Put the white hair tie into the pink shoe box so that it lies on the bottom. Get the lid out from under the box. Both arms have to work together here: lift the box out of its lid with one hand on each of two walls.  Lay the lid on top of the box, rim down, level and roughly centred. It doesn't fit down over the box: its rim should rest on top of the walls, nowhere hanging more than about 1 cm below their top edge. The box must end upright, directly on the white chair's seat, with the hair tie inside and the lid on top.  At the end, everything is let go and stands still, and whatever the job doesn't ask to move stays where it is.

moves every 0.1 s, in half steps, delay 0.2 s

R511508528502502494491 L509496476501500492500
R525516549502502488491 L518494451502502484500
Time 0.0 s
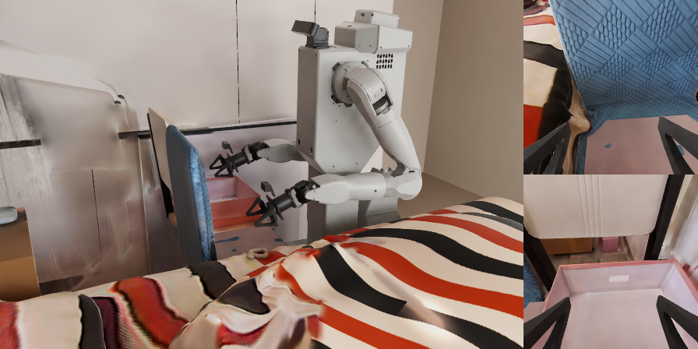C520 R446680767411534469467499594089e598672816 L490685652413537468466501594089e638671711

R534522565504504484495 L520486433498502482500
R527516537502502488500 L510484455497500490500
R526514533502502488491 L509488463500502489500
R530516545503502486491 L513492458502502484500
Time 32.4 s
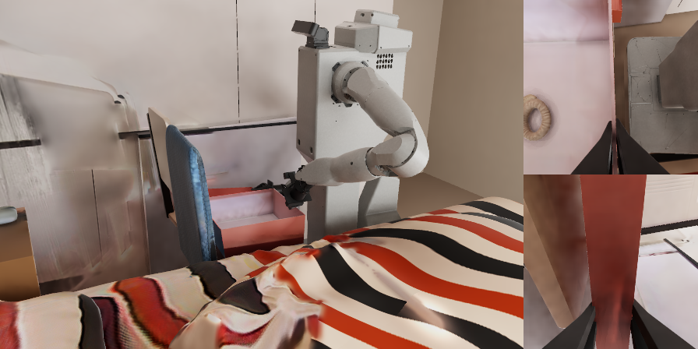C520 R487721809406495466501401513030e622655824 L527694701476579556593502538004e609610597

R499496502
R499496502
R500496500
R499496502
R499496502
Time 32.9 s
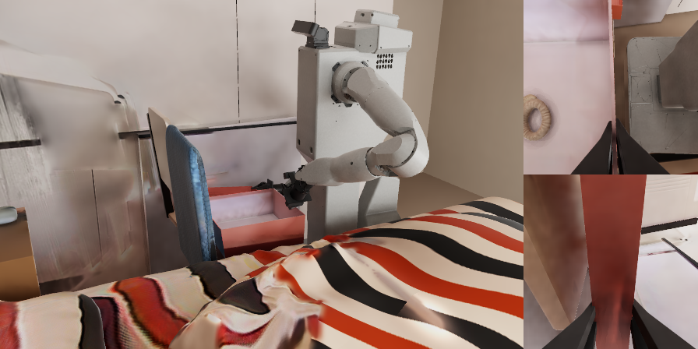C520 R487721809406494466501401514030e623655824 L527694701476579556593502538004e609610597

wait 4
R495484502486496497490
R490468503470494493490
R487458506466492494490
R488458504466490494490
R489462500467490492490
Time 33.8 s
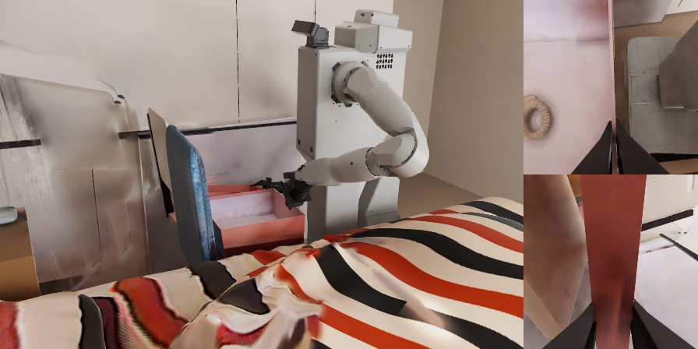C520 R486716810407491464498404529030e623655825 L527694701476579556593502538004e609610597

R490462503469490493490
R490460503469490493490
R490462503467490492490
R490466503472492494490 L490502528
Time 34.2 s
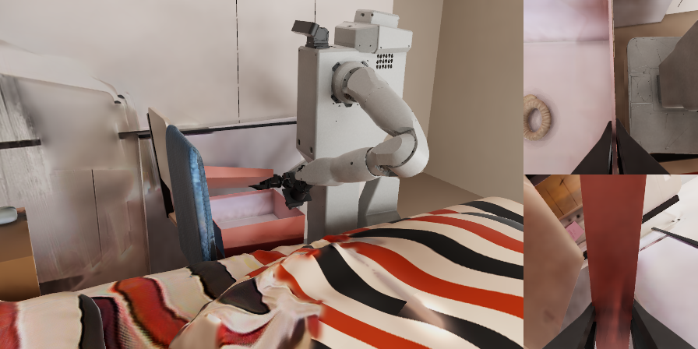C520 R484708811409487461491415551030e623653829 L527694701476579556593502538004e609610597

R492472499479492494490 L481504557
R494476498479492494490e490484552 L478504579502504501497
R499486497486494497490e490486545 L488502562504506499497
R498486495489492496490 L486504555e468552523
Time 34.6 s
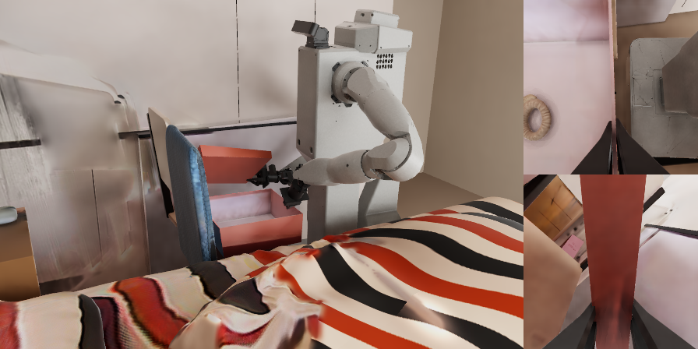C520 R481701812410483461485427567030e622651835 L525695707475580555592503538004e605615598

R494480498483492494490 L484510556e464560529
R494474500478492496490 L481510574498502499497
R498484493488492498490 L496504563503506499497
R497486497486494497490e486486538 L488500562
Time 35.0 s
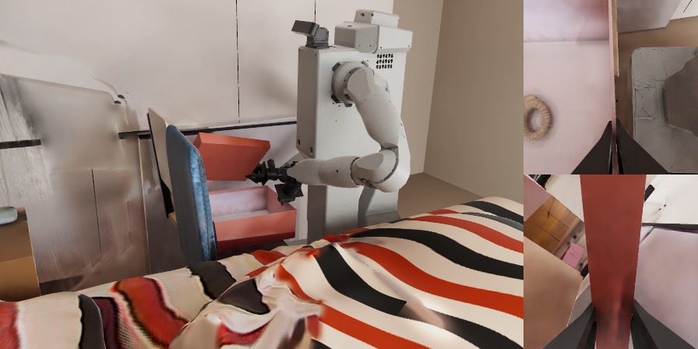C520 R480697813410480460481437575030e620649843 L520696717475580555593503538004e597625603

R497482497481494495490e483482547 L479506558
R497476497481490495490 L475508574498502499497
R496482499491492497490 L487502559
R497484497488494498490 L487498559
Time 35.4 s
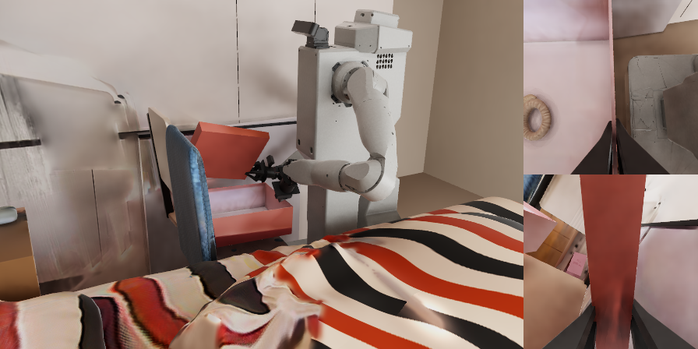C520 R479693812411477460477448582030e618646850 L517698728476580555593503536004e589634608

R495482496482492496490 L481506559500502500497
R497476497477492494490 L475508574
R498482493488492498490 L485500558502504501497
R498482495488492498490 L485500558e449524535
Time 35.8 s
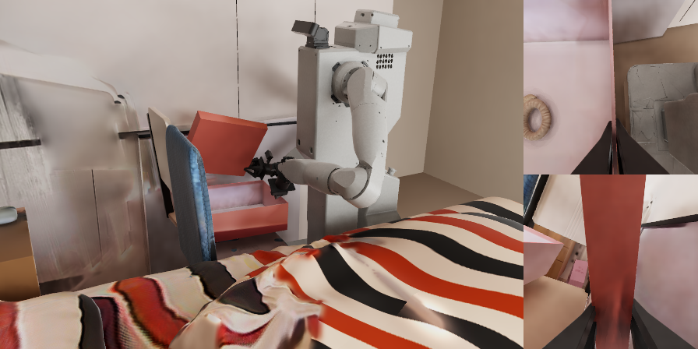C520 R478690814411475462475457587030e615644855 L515698738477580556594502535004e581641614

R497480497482492496490 L477508558501504498497e443524541
R495474496478492496490e487488523 L461510567
R498482493488492498490e499498504 L468498552
R497484497488494498490 L475498552
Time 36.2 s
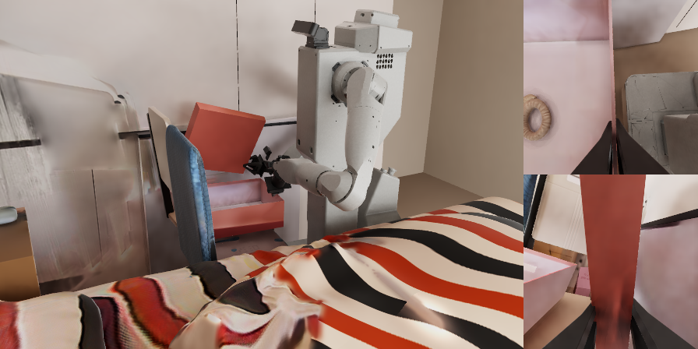C520 R477685814412472461469471591030e612640862 L510700751480580557594501533004e571648623

R497480497482494496490 L471510556498504499497
R494474498480492497490 L460516562e433516554
R498482493487490500490e503500499 L471504549e446506536
R498484493488492498490e509506488 L471496549
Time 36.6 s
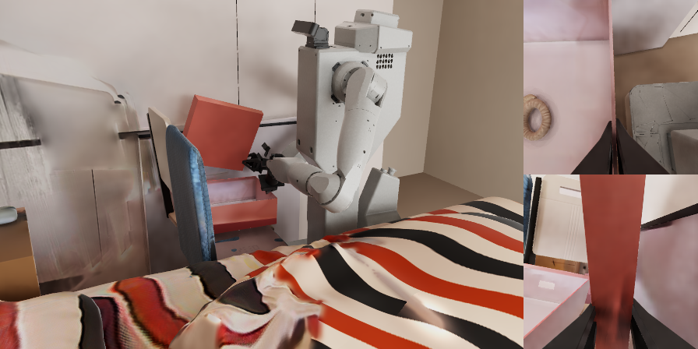C520 R476681815412470463467484593030e610639865 L504702761480580557595501532004e563653632

R499482497481496495490 L461504554
R497476497477494494490 L456516563500502500497
R498480493489490500490e508504490 L471506549e454502539
R500490494499494502490e528522459 L478508537e461496526
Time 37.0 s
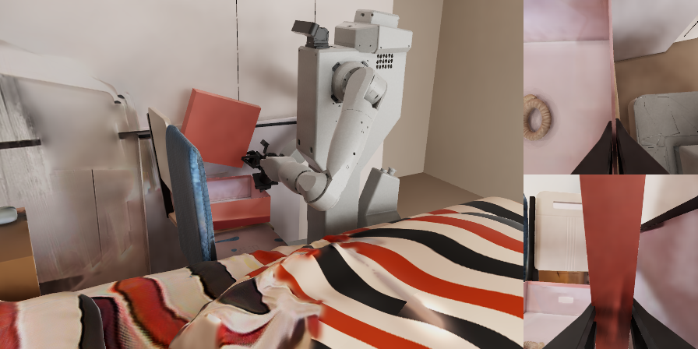C520 R475678815412468465464496593030e609638866 L499704769480580557595502531004e555655639

R506504496e540528442 L473520526
R505506493 L473534509
R501500496 L483532505
R497498497e513518471 L496516505500502500533
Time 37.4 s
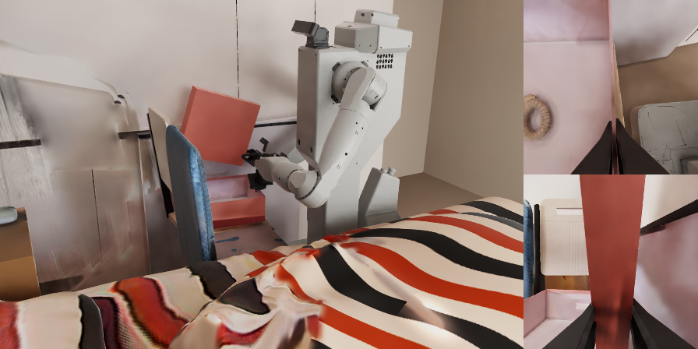C520 R475676814413467463461500592030e612639863 L492708776481579558595502530004e547656646

R499498496e516518468 L501506504500502500533
L503502503500502500524
R503504497 L507506498499502497505
L509506499
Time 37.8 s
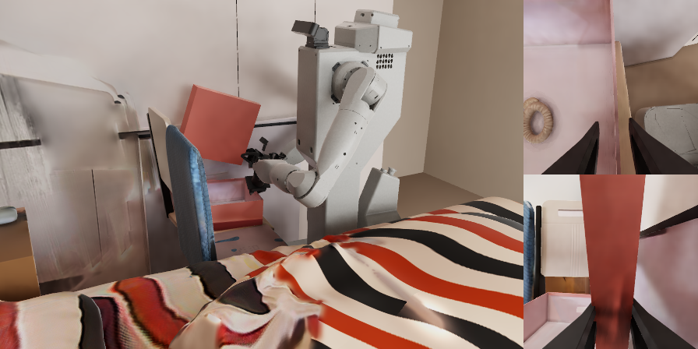C520 R474675815414466463460499592030e614641860 L490710777479579558595504530032e546656647

L509506499
L507506498
L509478486503498497508
L511448476507496498508
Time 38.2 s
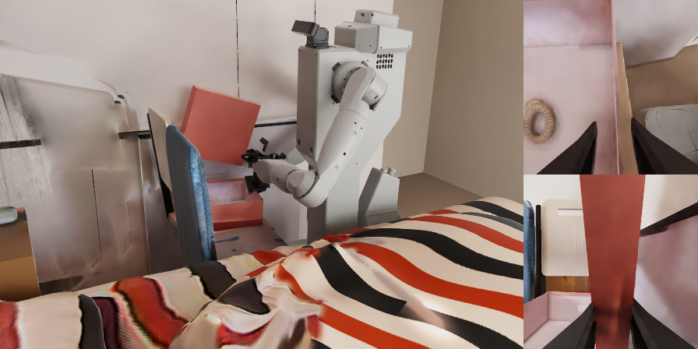C520 R475675814414467462460499592030e614641859 L490709777479578558595504530035e546656646

Re522522451 L507436469511494500505
Re528528436 L510454450507494498500
Re527530433 L511464436506494500500
L511472434504494499500e532466435
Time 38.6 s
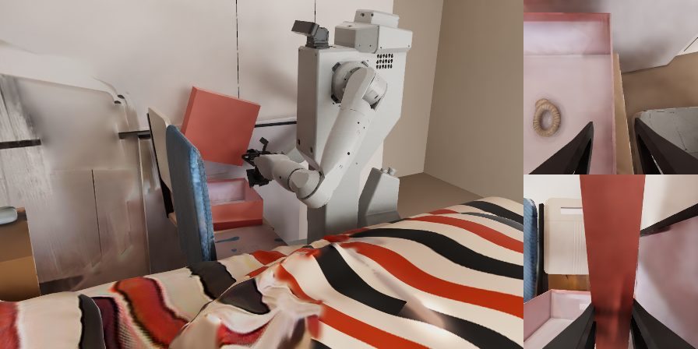C520 R475676814414467460458498591030e615642857 L492700775479575562595501531042e548654643

R506502479491492497490 L513476430504494499500e533462433
R508500467482490491490e520520446 L508478426503494503500
R511502457480488491490e527526427 L504476425505492504500
R515502454477490492490e530526417 L507484422504492501500
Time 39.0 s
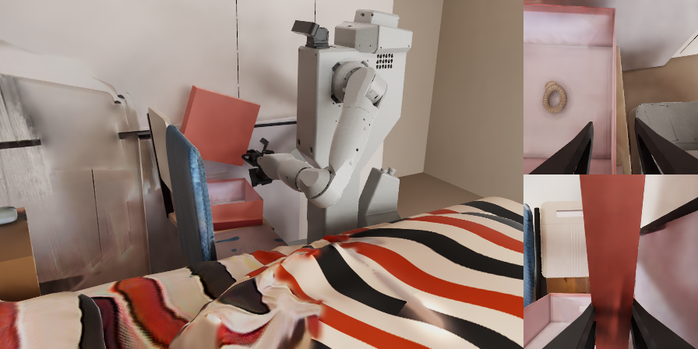C520 R475676813413467462459504591030e618645850 L494693762477573565594499535042e556649630

R512502460476492491490 L511484423504494501500
R512500460478490490490 L512482426504494501500
R512498460478488490490e521516437 L512482426502494501500
R513498458477488492490e524518423 L510480425504494501500e551452446
